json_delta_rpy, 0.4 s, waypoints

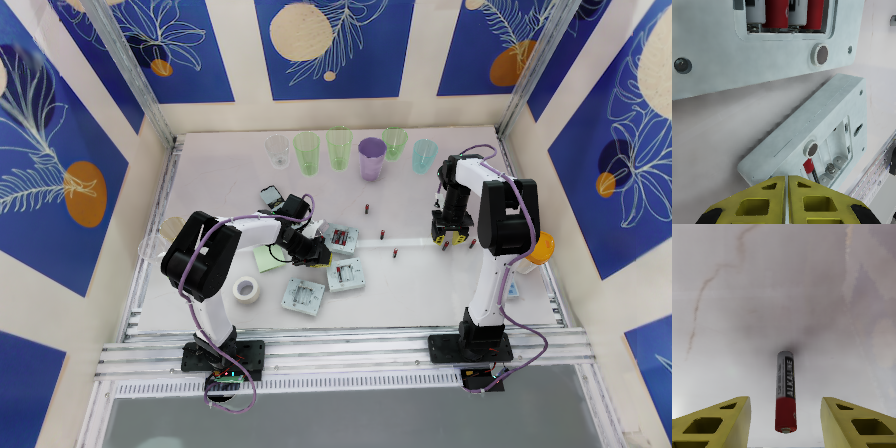R 286 -296 42, -34 1 -94, -3 -100 0, 34. L 233 43 39, -14 -66 -74, -17 -72 67, 0. Camera -203 24 971, 52 -1 -86, -3 -100 -1

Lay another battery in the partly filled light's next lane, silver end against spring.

{"right": {"position": {"x": -1.0, "y": 0.0, "z": 2.1}, "rotation": {"roll": 0.0, "pitch": 0.4, "yaw": 0.0}, "grip": 0.00}, "left": {"position": {"x": -5.6, "y": 7.1, "z": -7.8}, "rotation": {"roll": 2.0, "pitch": 1.0, "yaw": 0.3}}}
